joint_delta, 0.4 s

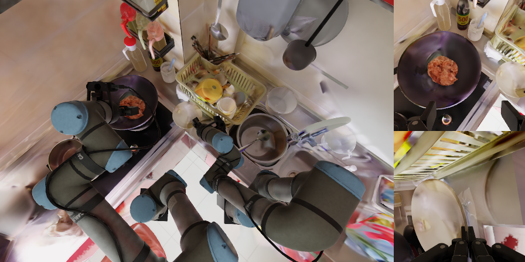R joints -38 -88 -146 2 82 101, 416 22 137, 50 38 -78, -62 -48 -62, 4. L joints -45 -54 -109 -86 72 40, 375 294 426, 47 0 -88, 2 -100 1, 88. Camera 96 -1 1095, 29 1 -96, 4 -100 0

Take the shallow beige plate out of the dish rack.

R496334435730502496496
